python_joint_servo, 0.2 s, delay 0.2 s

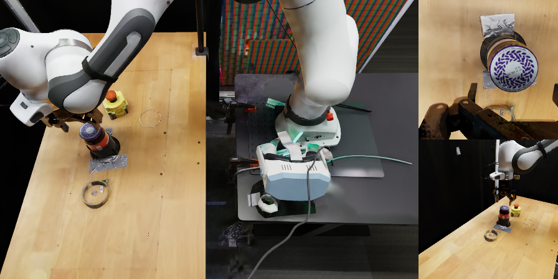R joints -14 34 30 -94 -22 123 -75, 670 126 171, 1 -3 -100, -99 -15 -1, 87. Camera 266 491 865, 3 -45 -89, -100 -6 0
arm.servo_j([-0.241, 0.596, 0.526, -1.641, -0.392, 2.152, -1.311])
arm.gripper.move(0.087)

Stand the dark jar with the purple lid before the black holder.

arm.servo_j([-0.267, 0.565, 0.513, -1.668, -0.336, 2.155, -1.386])
